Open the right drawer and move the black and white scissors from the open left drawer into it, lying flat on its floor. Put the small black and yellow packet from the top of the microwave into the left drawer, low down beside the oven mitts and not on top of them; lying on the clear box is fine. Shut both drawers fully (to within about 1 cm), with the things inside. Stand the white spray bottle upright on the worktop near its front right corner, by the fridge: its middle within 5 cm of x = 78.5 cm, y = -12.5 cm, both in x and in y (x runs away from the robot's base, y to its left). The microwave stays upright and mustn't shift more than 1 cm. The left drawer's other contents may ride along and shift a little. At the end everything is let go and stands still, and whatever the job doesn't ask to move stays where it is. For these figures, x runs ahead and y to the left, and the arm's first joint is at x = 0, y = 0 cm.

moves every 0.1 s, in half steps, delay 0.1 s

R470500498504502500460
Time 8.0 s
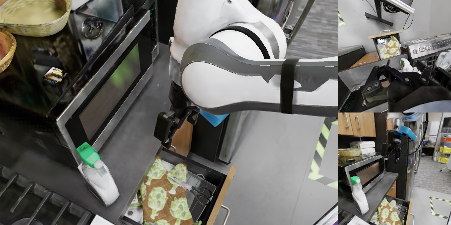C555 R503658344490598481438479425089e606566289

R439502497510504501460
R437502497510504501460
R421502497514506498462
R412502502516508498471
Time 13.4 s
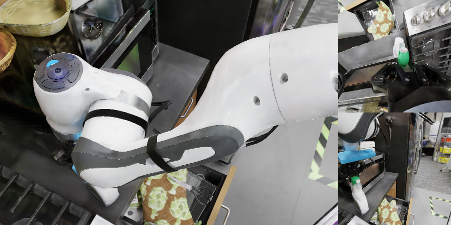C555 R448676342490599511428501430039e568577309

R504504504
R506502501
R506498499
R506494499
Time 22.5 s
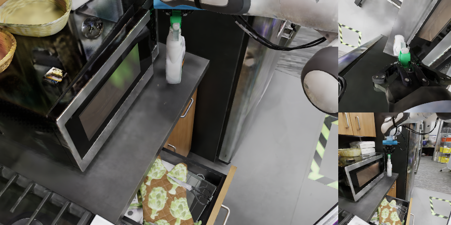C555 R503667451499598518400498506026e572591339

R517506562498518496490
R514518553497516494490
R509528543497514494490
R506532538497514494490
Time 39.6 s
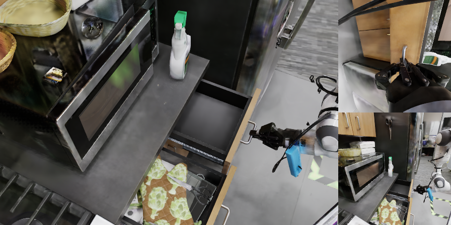C555 R573763406417542538463409520015e611618368

R496496498504498502528
R486496504504496502520
R482500504502496500511
R482502504
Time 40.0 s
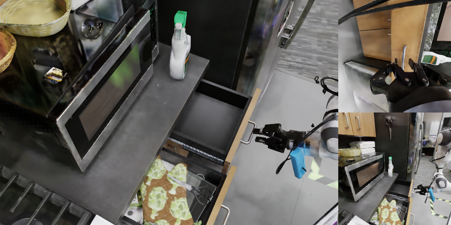C555 R575763405417541538464409519047e613618368

R486504504
R493506505
R498506504
R502508504
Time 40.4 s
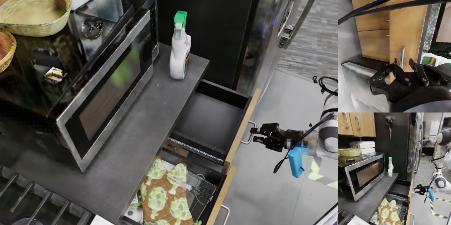C555 R573762405416540537464408518048e612617368

R504508504
R504508502
R502506502
R511474487502496496500
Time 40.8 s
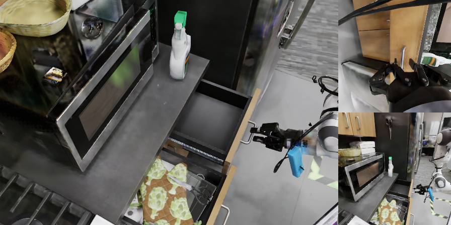C555 R573762405417541537463409518048e612617368

R519442474505490491500
R511398460508478481500
R504362449511470475500
R483358444510464467500
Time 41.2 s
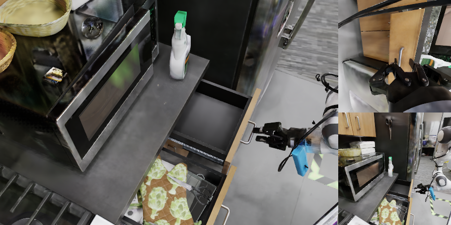C555 R575757403416544533458410514048e611611365

R467366439510462463500
R454392435503460461500
R448414432500460462500
R448436434496462462500
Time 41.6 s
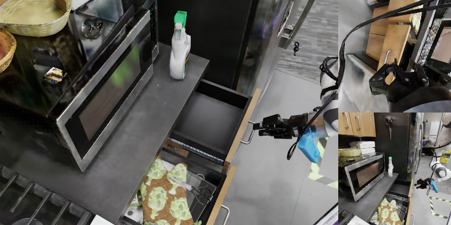C555 R570742397421558519440420498048e603591351

R450450437496464462500
R451460439494466462500
R449468442494466462500
R447472444494466462500
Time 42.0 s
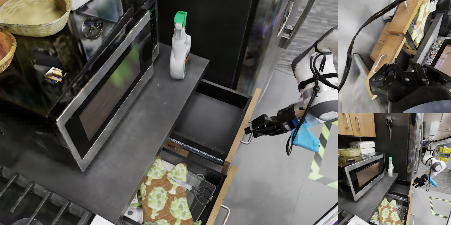C555 R562735390433574503427434485048e595582339

R447476444496464462500
R447480442498464462500
R447486440500464464500
R444492436502464466500
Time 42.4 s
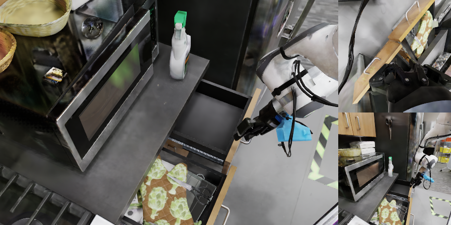C555 R553733384449586490420449469048e589578330

R444496434504462467500
R444504432508460469500
R444510432511460471500
R443518428515460474500
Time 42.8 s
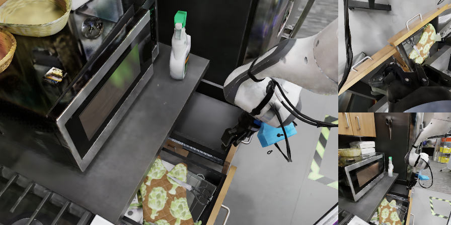C555 R543733376467593485421464450048e584576325

R443524428518460478500
R465520446512472484500
R468528447512472486500
R466536450517470488500
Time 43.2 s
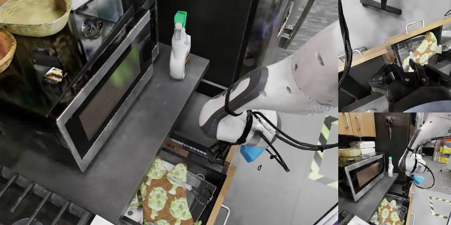C555 R533734367479597489431477431048e578576321

R477534458513476490500
R470540451513474490500
R472540453513474490500
R473540457515474492500
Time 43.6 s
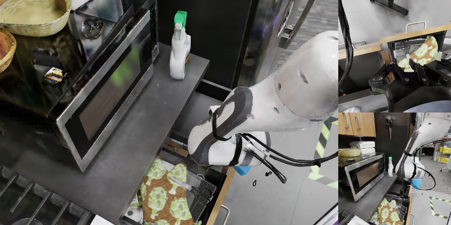C555 R527738361484599495441486421048e573578319

R484534468509480493500
R489530471507482493500
R493528479507484495500
R492524481507486495500
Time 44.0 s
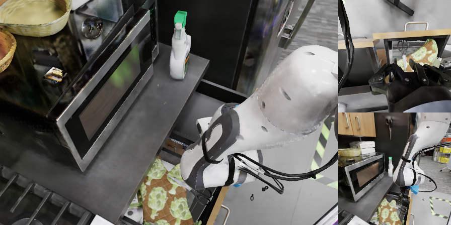C555 R522741356486599500449493414048e568580319

R494524481505488495500
R494524481505488495500
R496522484504490496500
R496522484504490496500
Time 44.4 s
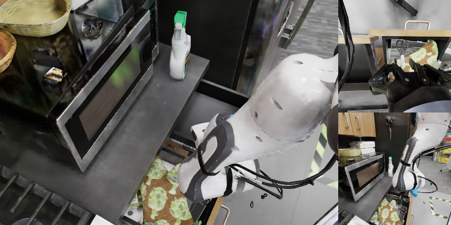C555 R519743354487599503455497411048e565582318

R494522487504490496500
R497520488504492496500
R501518494
R506516497
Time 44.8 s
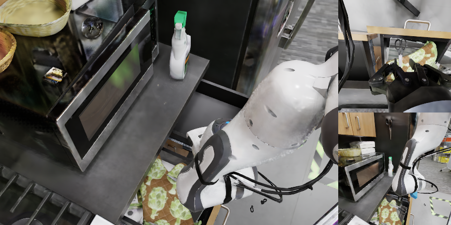C555 R518744351488599505459500409048e563583317

R508514503
R509514505
R509514505
R506512501
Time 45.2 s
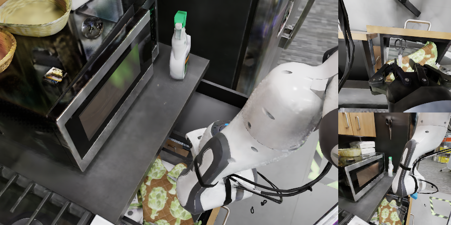C555 R518744351488599506460500408048e562583317

R504510500
R500504496
hold
hold
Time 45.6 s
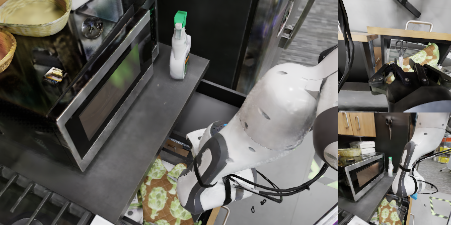C555 R519746352489599505460501408048e561584318

hold
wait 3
R498520500
R496542500
R494562501
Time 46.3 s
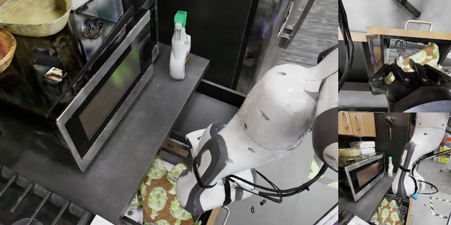C555 R518746351489599505460500409048e560585318

R493570505
R493570507
R493552507
R491542505
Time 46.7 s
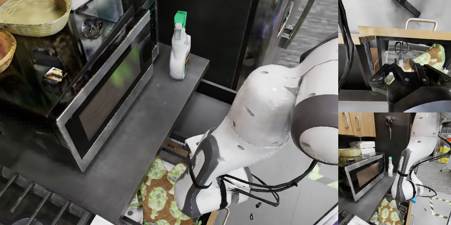C555 R518754351490599504458500409048e557591324

R491532505
R491528505
R493526505
R493526505
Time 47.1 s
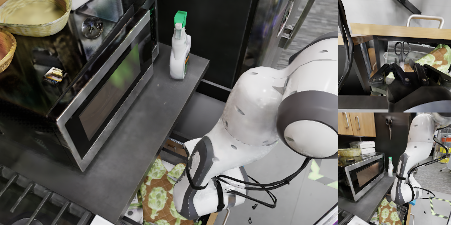C555 R518759351490599504458500409048e555595328

R493526505
R495526505
R494520503
R496514502
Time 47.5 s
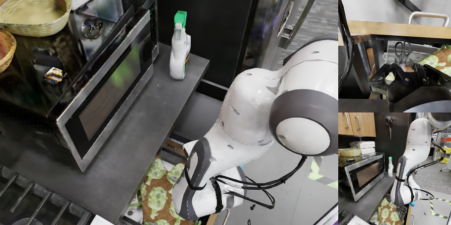C555 R517762351490599504458500409048e554598330

R494508503
R494504503
R494502503
R496502502
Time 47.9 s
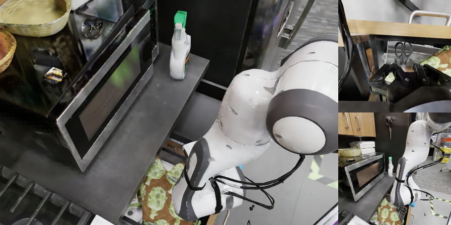C555 R517763352490599504458500409048e553599331

R498504502
R500504502
hold
hold
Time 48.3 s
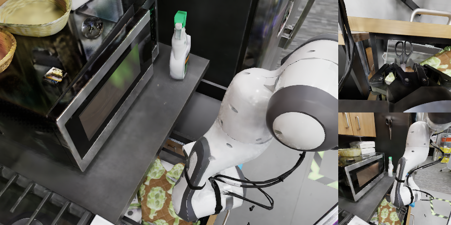C555 R517763352489599505460500409048e554600333

hold
hold
hold
R500498500500500500460
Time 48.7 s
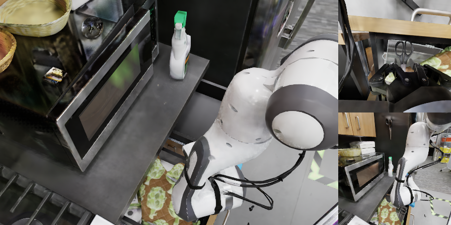C555 R516764352489599505460500408048e554600333

R500498500500500500460
R500498500500500500460
R500498500500500500464
R500498500500500500465
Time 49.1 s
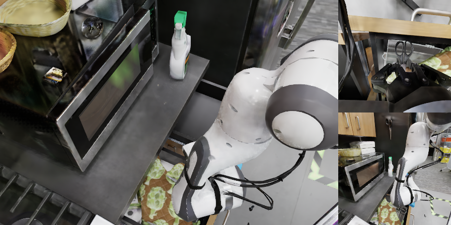C555 R516764352489599505460500408035e554600333

R500498500500500500465
R500498500500500500465
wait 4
R500476502
R498454504
R499422506
R500396504
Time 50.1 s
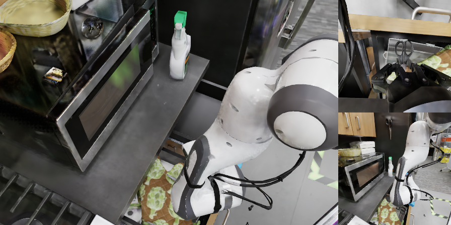C555 R516762353489599506460501409035e554598331

R504378502
R505368495
R511400489
R514436480496504498490
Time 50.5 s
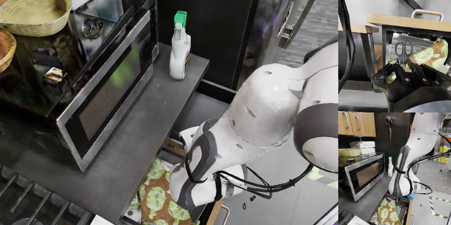C555 R514747356488599507462502408035e558588320

R520470480496504496490
R522492485496506496490
R519498490496506496490
R515498492496504496490
